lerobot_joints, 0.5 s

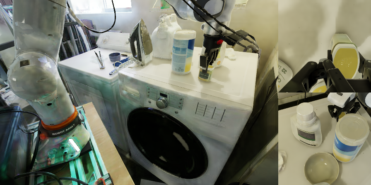R joints 1 25 -13 -96 9 122 -118, 660 -118 54, 0 0 -100, -98 -20 0, 42. Camera 90 -485 361, 38 73 -56, 86 -50 -8
{"j1.pos": 1.2, "j2.pos": 25.4, "j3.pos": -13.3, "j4.pos": -95.9, "j5.pos": 9.1, "j6.pos": 122.0, "j7.pos": -118.2, "grip.pos": 48}

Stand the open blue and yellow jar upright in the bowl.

{"j1.pos": 1.1, "j2.pos": 25.4, "j3.pos": -13.3, "j4.pos": -95.8, "j5.pos": 9.3, "j6.pos": 121.4, "j7.pos": -118.4, "grip.pos": 2}
